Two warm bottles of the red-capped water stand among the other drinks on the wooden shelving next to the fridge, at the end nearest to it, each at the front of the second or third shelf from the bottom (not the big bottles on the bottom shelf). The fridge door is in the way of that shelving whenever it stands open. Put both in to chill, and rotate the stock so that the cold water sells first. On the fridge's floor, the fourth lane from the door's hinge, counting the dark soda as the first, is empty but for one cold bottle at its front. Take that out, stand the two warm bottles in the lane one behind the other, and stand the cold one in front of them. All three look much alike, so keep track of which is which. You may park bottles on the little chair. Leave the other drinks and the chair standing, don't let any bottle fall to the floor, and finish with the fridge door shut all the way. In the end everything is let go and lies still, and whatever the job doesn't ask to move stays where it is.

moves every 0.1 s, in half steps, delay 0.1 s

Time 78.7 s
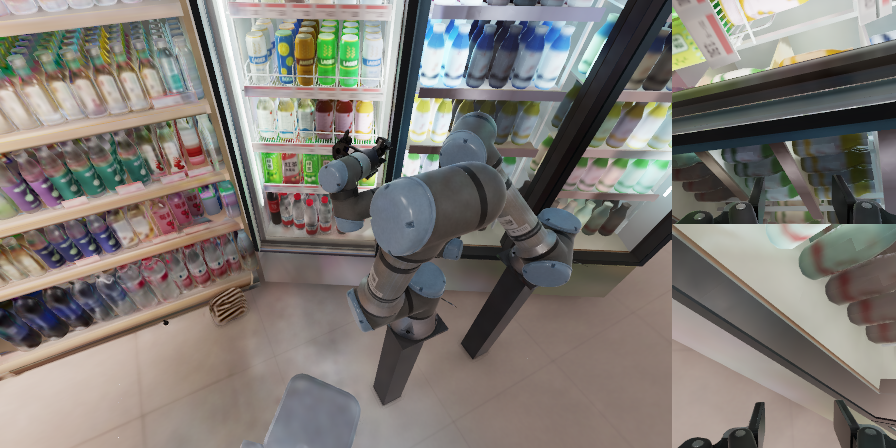C546 R605782487547573550570435528050 L541658484556529578532406512049

hold
hold
hold
hold
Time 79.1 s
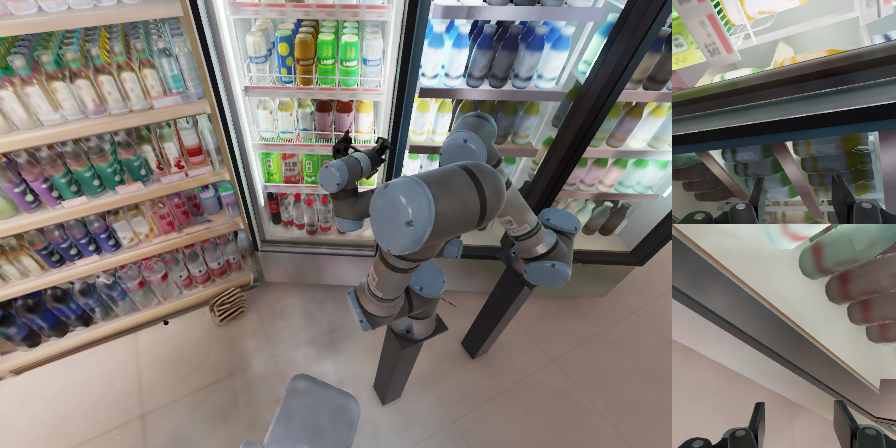C546 R605782487547573550570435528050 L541659484556529578532406512049

hold
hold
hold
hold
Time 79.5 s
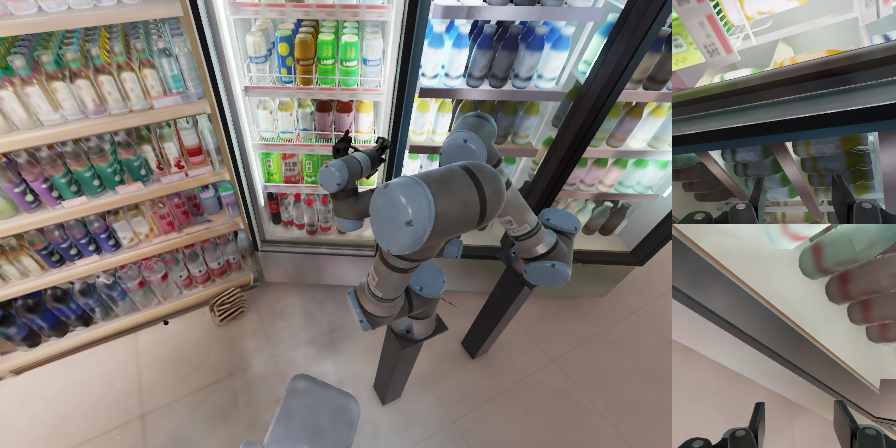C546 R605782487547573550570435528050 L541658484556529578532406512049

done
